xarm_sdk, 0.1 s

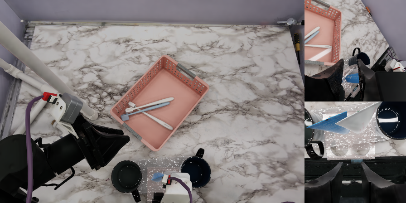R 87 -41 131, 62 1 -78, -2 -100 -3, 30. L 237 75 289, 60 -76 -25, -54 -62 58, 24. Camera 148 0 756, 34 1 -94, 2 -100 0
right.set_servo_cartesian([87.4, -40.8, 130.9, -178.1, -38.4, -2.1])
right.set_gripper_position(298)
left.set_servo_cartesian([237.1, 75.4, 289.0, 113.1, -51.3, 20.2])
left.set_gripper_position(236)

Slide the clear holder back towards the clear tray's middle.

right.set_servo_cartesian([103.4, -37.5, 119.1, -179.9, -43.4, -1.4])
right.set_gripper_position(292)
left.set_servo_cartesian([237.0, 75.5, 286.0, 114.1, -51.2, 19.4])
left.set_gripper_position(238)
